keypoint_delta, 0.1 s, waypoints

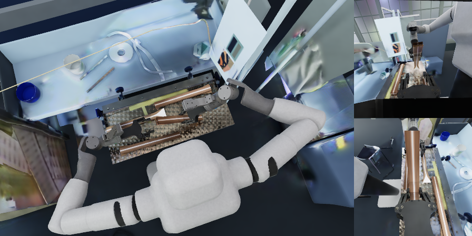R 33 1074 273, -71 67 -24, -32 -1 95, 32. L -116 1067 237, 95 1 32, 32 0 -95, 50. Camera 1229, 1 97 25, 100 -1 0

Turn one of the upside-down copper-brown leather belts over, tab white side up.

R481498501453441517474441457 L523499505498497504501497495
